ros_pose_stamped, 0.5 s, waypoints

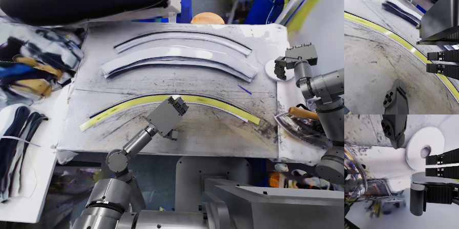R 586 -270 93, -20 -29 -94, -72 69 -6, 68, tips -59 -54 144, -78 -132 143, -55 -152 142, -6 -90 64. L 335 291 93, 9 13 -99, 96 -29 5, 70, tips -58 73 136, -71 151 129, -50 177 130, -11 105 32. Camera 124 260 747, 33 3 -94, 4 -100 -2
right_pose: {position: {x: 0.5859, y: -0.2703, z: 0.0934}, orientation: {x: 0.384, y: -0.906, z: 0.095, w: 0.151}}
right_gripper: {position: 0.0680}
right_thumb: {thumb_x: -0.0593, thumb_y: -0.0539, thumb_z: 0.1441}
right_index: {index_x: -0.0782, index_y: -0.1318, index_z: 0.1434}
right_middle: {middle_x: -0.0546, middle_y: -0.1515, middle_z: 0.1417}
right_ring: {ring_x: -0.0057, ring_y: -0.0901, ring_z: 0.0638}
left_pose: {position: {x: 0.3352, y: 0.2913, z: 0.0932}, orientation: {x: -0.799, y: -0.596, z: -0.075, w: 0.026}}
left_gripper: {position: 0.0701}
left_thumb: {thumb_x: -0.0579, thumb_y: 0.0729, thumb_z: 0.1356}
left_index: {index_x: -0.0715, index_y: 0.1506, index_z: 0.1288}
left_middle: {middle_x: -0.0499, middle_y: 0.1774, middle_z: 0.1300}
left_ring: {ring_x: -0.0111, ring_y: 0.1048, ring_z: 0.0322}

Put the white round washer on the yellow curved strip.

right_pose: {position: {x: 0.6079, y: -0.2685, z: 0.0537}, orientation: {x: 0.364, y: -0.911, z: 0.115, w: 0.158}}
right_gripper: {position: 0.0692}
right_thumb: {thumb_x: -0.0589, thumb_y: -0.0537, thumb_z: 0.1441}
right_index: {index_x: -0.0779, index_y: -0.1312, index_z: 0.1432}
right_middle: {middle_x: -0.0544, middle_y: -0.1511, middle_z: 0.1416}
left_pose: {position: {x: 0.3350, y: 0.2946, z: 0.0930}, orientation: {x: -0.798, y: -0.598, z: -0.075, w: 0.027}}
left_gripper: {position: 0.0734}
left_thumb: {thumb_x: -0.0577, thumb_y: 0.0735, thumb_z: 0.1352}
left_index: {index_x: -0.0711, index_y: 0.1498, index_z: 0.1287}
left_middle: {middle_x: -0.0495, middle_y: 0.1765, middle_z: 0.1300}
